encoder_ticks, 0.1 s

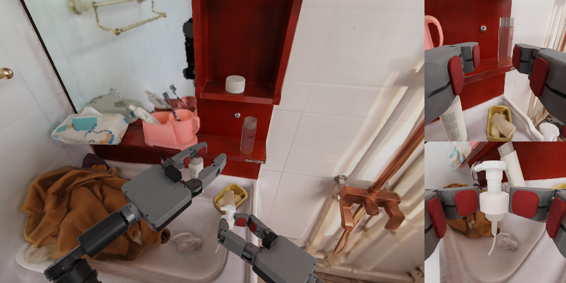R joints -126 87 -130 106 -53 8 -123, 421 -49 -120, 71 69 -14, 58 -68 -45, 11. L joints -84 -88 148 -110 47 20 -41, 530 -11 59, 73 -68 0, -68 -73 -4, 62. Torso joints 127. Base. Camera 75 -1 475, 78 -1 -63, -1 -100 0
610,3034,572,3252,1449,2134,646,11,1097,1042,3737,795,2587,2281,1587,62,127,0,0,2048

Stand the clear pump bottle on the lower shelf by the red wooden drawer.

610,3034,572,3252,1449,2134,646,0,1097,1042,3737,795,2587,2281,1587,66,127,2,7,2061
